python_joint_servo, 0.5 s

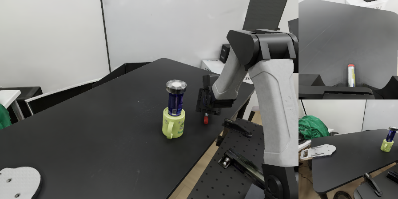R joints -44 137 65 35 17 13, 341 -382 16, 35 -74 -58, -91 -42 0, 50. Camera 72 304 540, 56 -62 -55, -74 -67 0
arm.servo_j([-0.762, 2.389, 1.133, 0.603, 0.301, 0.224])
arm.gripper.move(0.050)

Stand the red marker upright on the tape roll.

arm.servo_j([-0.762, 2.392, 1.133, 0.606, 0.289, 0.212])
